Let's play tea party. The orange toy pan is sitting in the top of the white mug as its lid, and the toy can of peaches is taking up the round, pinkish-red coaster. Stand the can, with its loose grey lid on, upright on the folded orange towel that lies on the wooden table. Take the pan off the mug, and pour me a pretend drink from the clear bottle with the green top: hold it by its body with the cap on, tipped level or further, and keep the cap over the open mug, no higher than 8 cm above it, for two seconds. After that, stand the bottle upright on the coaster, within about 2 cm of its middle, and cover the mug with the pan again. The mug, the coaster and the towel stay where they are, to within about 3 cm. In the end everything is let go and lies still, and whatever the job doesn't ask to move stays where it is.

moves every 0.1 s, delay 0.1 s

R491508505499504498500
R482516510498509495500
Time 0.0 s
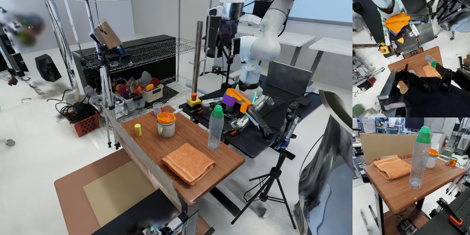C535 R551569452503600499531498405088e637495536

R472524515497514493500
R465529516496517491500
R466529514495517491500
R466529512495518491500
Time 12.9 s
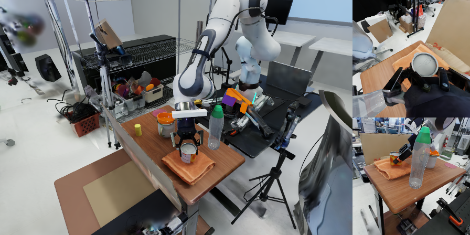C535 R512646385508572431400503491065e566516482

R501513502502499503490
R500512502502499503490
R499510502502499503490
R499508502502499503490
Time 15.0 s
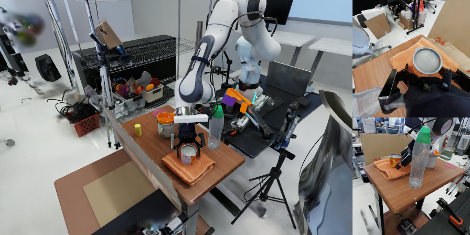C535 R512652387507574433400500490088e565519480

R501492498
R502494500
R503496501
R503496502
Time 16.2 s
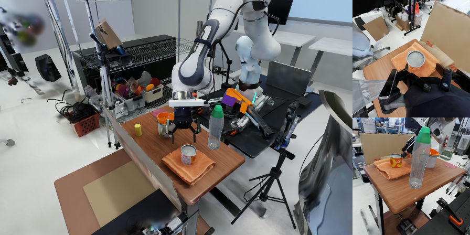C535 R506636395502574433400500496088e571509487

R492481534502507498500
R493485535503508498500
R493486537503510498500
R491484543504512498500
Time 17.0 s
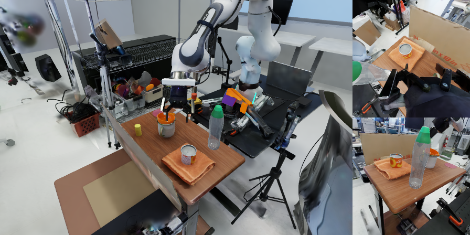C535 R499625415491578437402504518088e581499498

R506494550506517500500
R507495552506518500500
R507496551505517500500
R508497551505517500500
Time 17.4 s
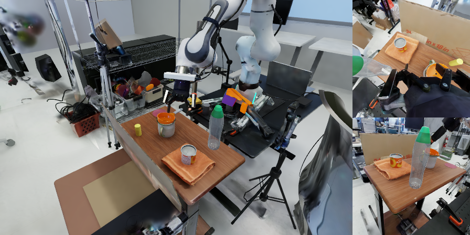C535 R500623429483581444406504534088e586496502

R507498552505518500500
R507498550505517500500
R506498546505516500500
R505498540504513500500
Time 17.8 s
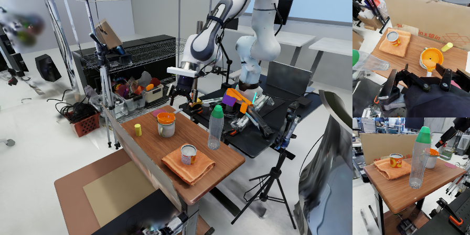C535 R501623442475584452414503550088e592493507

R504498534504511500500
R502499529504509501500
R501499525503507501500
R500499521503505501500
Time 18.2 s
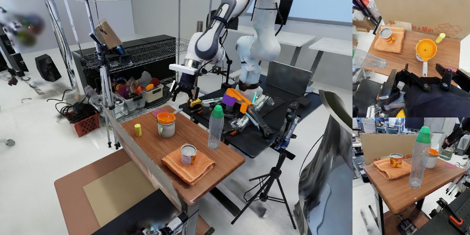C535 R503623451471586457420503560088e595492510

R498499517503504502500
R498498515503503502500
R498499515502503502500
R498499515502503502500
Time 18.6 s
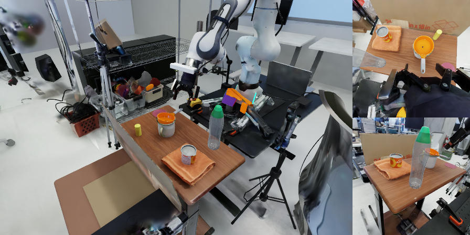C535 R504624454470586459423503563088e597492511

R497499516503504502500
R497498513502503502500
R497498510502502502500
R497498508
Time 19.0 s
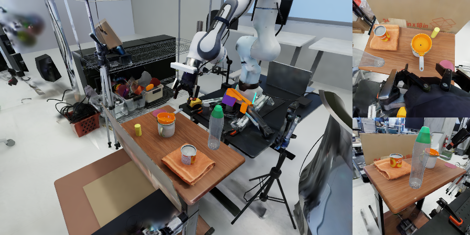C535 R504624457469587461425502566088e597491512

R497498507
R496498507
R496498506
R497499505
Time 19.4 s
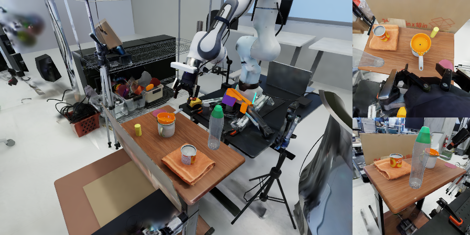C535 R504624458468587462425502566088e598491512

R499499503
hold
hold
hold
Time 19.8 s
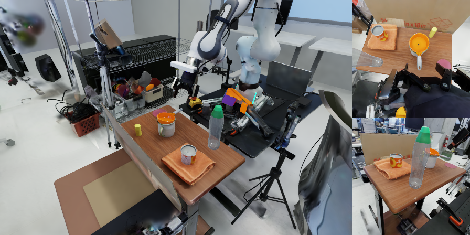C535 R503623459467587463425500567088e598491512

hold
hold
hold
R497511497500501500460
R496521494500503500460
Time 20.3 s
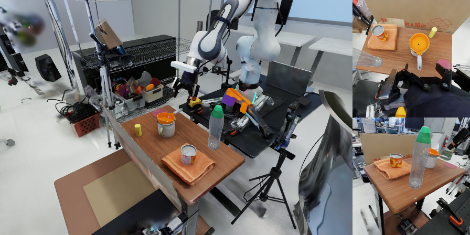C535 R503623459467587463425500566087e598491512

R492529490500503500462
R486535485501503499472
R483534483501502499482
R483531484501501499492
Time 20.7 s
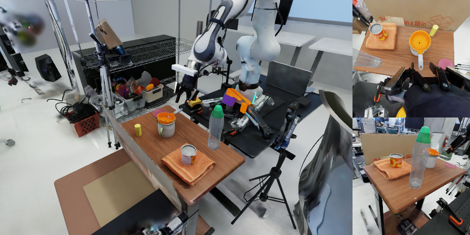C535 R504628458466586462426500568051e594493509

R485525486
R487520488
R489514491501502501460
R491510492501502501460
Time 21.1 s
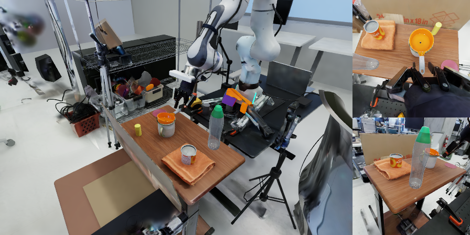C535 R501634456467587463426501567046e588495504

R493507493501502501460
R494506493500501500465
R495506493500501500475
R496506493500501500482
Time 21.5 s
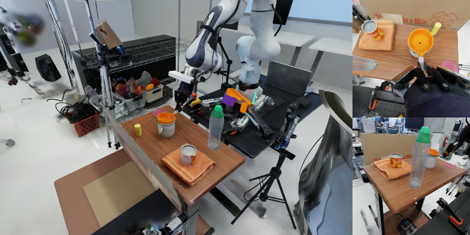C535 R500634456466587463426500568018e586496503

R496506494500501500482
R497506495501501500482
R498505498
R499505500
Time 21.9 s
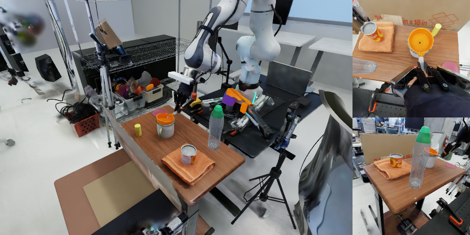C535 R499635454465586463427500568018e585496502

R501504502
R501504503
R502495503
R502486503
R506473504500497499490
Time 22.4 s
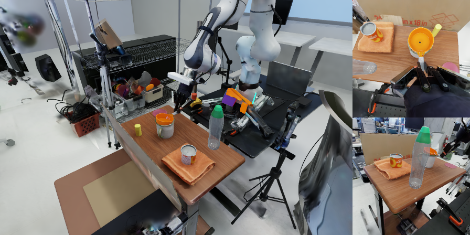C535 R499635453465586464427499568018e585497502

R512461504499495499490
R527465505498488499490
R541474506497482499490
R549490508497478499490
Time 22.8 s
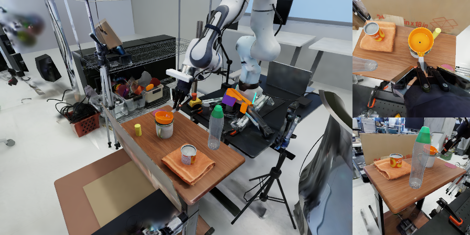C535 R499630453468587463422498563018e588495505

R549501510498474499490
R546510509498473499490
R543516508497472499490
R540521507497472499490
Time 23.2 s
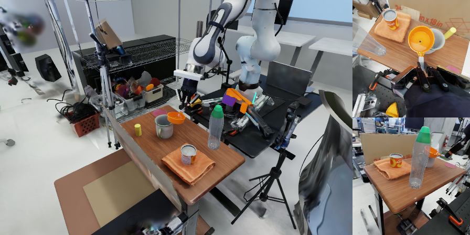C535 R510632455478588457409498542018e593493508

R537525507498472499490
R532528506498473499490
R527529505498475499490
R519522504498481499490
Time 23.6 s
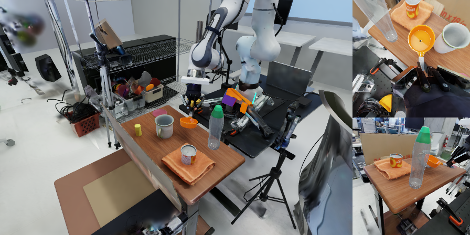C535 R519641457491588453401499516018e590494508

R513519502497487499490
R508515500497491499490
R505513498497493499490
R504511498497494499490
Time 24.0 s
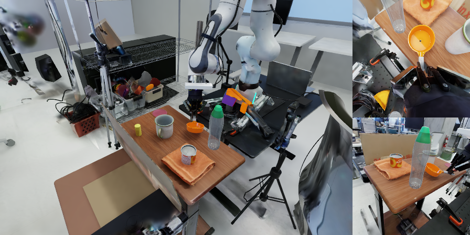C535 R524649458499588453400499502018e585496505

R503507498497496499490
R502505498496497499490
R501503498496498499490
R501503498496499499490
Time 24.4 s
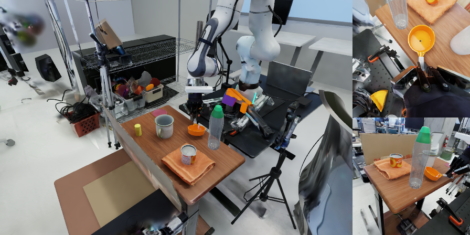C535 R525653458501588453400500498018e581498503

R500503498497499499490
R501503497497499499490
R501502498497500499490
R502501498497500499490
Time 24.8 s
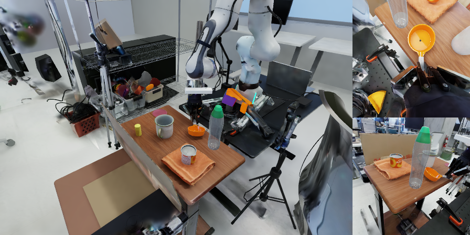C535 R524654458501588452400499497018e579499502

R503500499
R503499499
R503499499
R503499499
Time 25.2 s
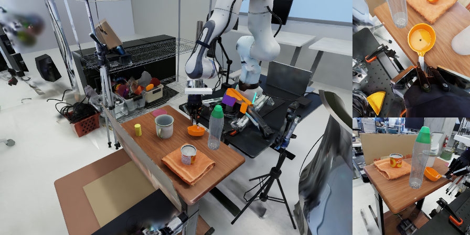C535 R524655458500588452400499497018e579499501

R503499499
R503498499
R503498499
R502498499
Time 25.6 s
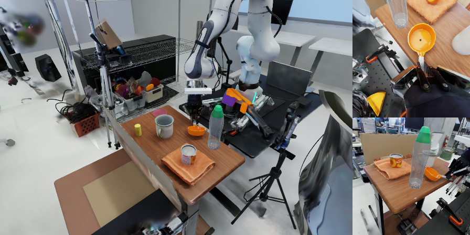C535 R524655458501587450400500497018e578499502

R502498499
R501498500
R501498501
R500498501
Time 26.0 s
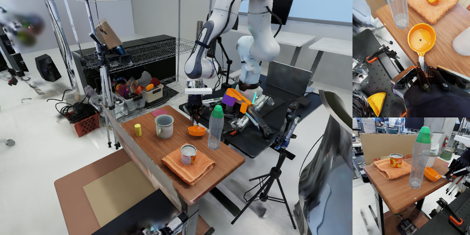C535 R525655457502587450400500497018e578499502

R500498501
R500498501
R500498501
R501498501
R501498501
R501498501
R501498501
R501498501
R500498500
R500498500
R499498500
hold
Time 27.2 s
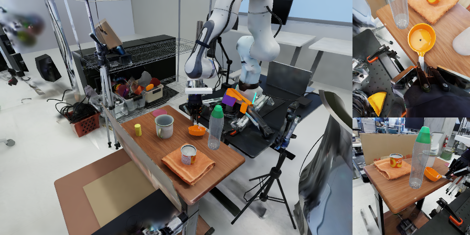C535 R525655458502587450400500497018e578499502

hold
hold
hold
hold
R500501500500500500530
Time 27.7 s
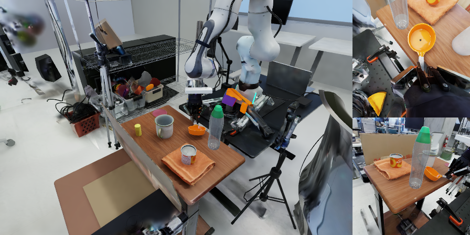C535 R525654458501587450400500497018e579499502

R500501500500500500530
R500501500500500500530
R500501500500500500522
R500501500500500500512
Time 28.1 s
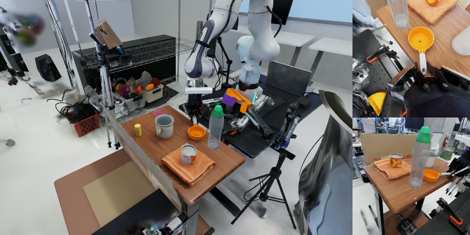C535 R525654458501587450400500497040e579499502

hold
hold
hold
hold
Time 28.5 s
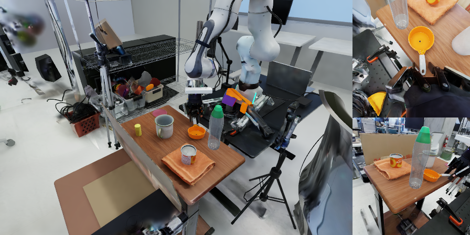C535 R525654458501587450400500497048e579499503

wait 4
R501487505
R501474510499499500500
R506458502493496498540
R511444491487493497540
R515441477482492496538
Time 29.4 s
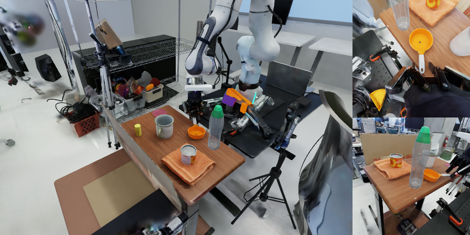C535 R525650458504585447400500494054e582497505

R518444470480491495528
R520450465480490495519
R520455464480488495510
R519459464480487496500
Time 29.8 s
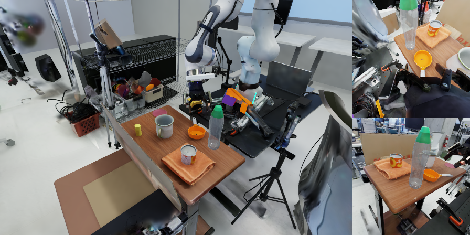C535 R529633448513571430401502484088e590493512

R516460463480487496500
R512462464480488496500
R509463464481489496500
R505472471485492497500
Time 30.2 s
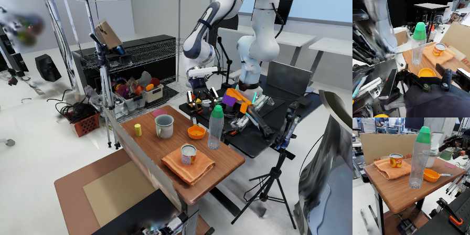C535 R536621436526553419404502471088e591493513

R501482477489494498500
R498494486494497498500
R496501492497499498500
R495504495
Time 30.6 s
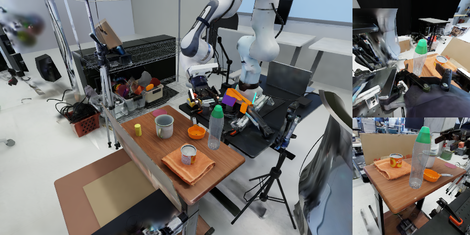C535 R539614430532543415406499465088e590493513

R495504497
R495504497
R494503497
R495503497
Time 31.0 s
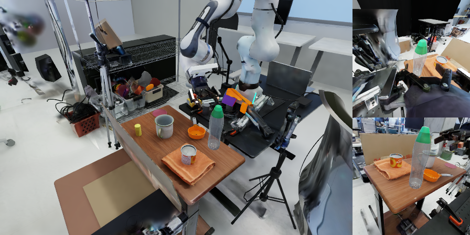C535 R538614430532542415406499465088e589493512

R497503498
R499502498
hold
hold
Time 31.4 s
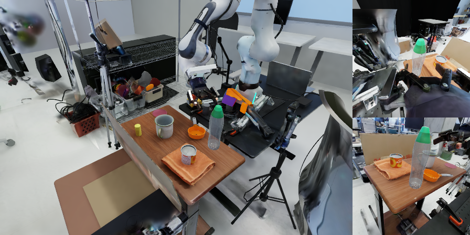C535 R537615429532542415406500465088e588494511

hold
hold
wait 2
R505505488
R511511475
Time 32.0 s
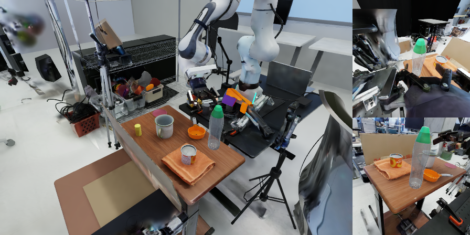C535 R537615429532542415406500465088e587494511

R512514472
R514522468
R514526465502499502500
R512527465502499503500
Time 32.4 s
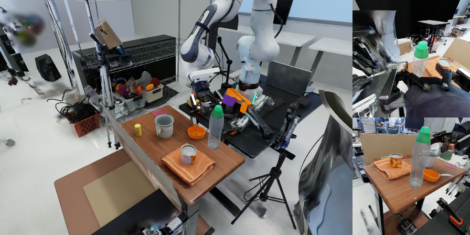C535 R541617421532540414406502466088e586495508

R511527466502499503500
R508523473502499503500
R505520479502499503500
R502516486502499503500
